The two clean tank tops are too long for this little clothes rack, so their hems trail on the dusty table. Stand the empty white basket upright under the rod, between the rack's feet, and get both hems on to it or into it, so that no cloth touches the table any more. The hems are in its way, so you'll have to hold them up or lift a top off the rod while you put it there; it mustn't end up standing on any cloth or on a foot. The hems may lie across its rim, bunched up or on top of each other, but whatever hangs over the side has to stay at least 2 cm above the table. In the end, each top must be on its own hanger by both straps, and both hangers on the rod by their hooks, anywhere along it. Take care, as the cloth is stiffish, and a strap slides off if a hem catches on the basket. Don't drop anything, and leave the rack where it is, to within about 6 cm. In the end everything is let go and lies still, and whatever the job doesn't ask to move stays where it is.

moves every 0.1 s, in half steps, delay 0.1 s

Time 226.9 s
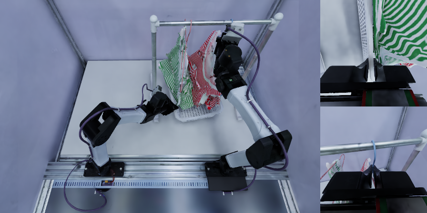C559 R566620413527484595596496473004 L515712382559554560564423506014

R491500505507492505496 L499504510
R491500505505492505496 L499504510
R491500505505492505496 L499504510
R491500505505494505496 L499504510
R494500503504496502496 L499504510
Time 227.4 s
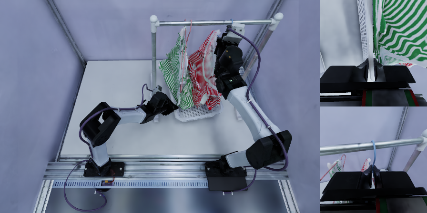C559 R566620413525483595597498474004 L515712382559554560564423506014

R494500503 L499504510
R496500501 L499504510
R496500501 L499504510
R496500501 L499504510
L499504510
L499504510
L499504510
R498500502500500500531 L499504510496498501522
R498500502500500500531 L499504510496498501522
